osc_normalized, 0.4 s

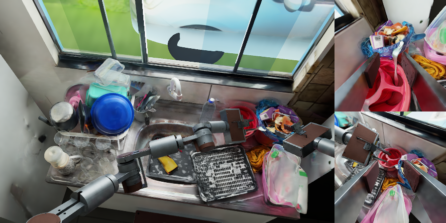R 538 -357 321, 58 49 -65, 64 -77 -1, 41. L 619 -267 189, 39 -82 -43, -91 -27 -30, 35. Camera -7 43 1299, 50 7 -86, 14 -99 0

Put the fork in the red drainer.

[0.000, 0.000, 0.000, 0.000, 0.000, 0.000, 0.00, -0.088, 0.410, 0.141, 0.091, -0.123, 0.061, 0.16]
